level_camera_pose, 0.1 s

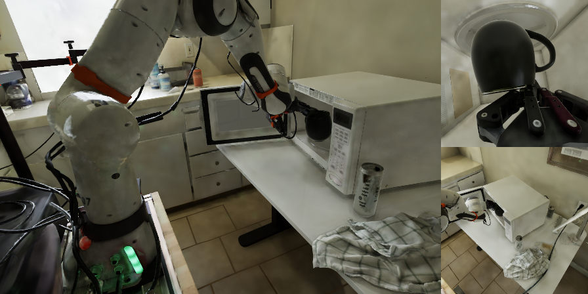R 368 313 966, 88 39 26, -20 -17 96, 8. Camera 516, -4 42 91, 100 9 0
R592578492588539526480483596008

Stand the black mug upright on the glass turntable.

R600582495586540530475483595000
